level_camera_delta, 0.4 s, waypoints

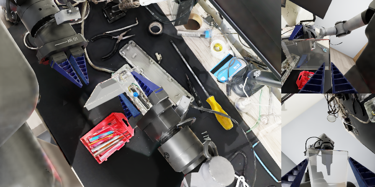R -31 774 223, -58 -1 82, -39 88 -27, 93. L -130 726 216, 57 -1 -82, -71 -50 -49, 16. Camera 951, 0 97 25, 100 0 0

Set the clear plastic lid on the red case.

R497510491487494483460 L467501549500500500501
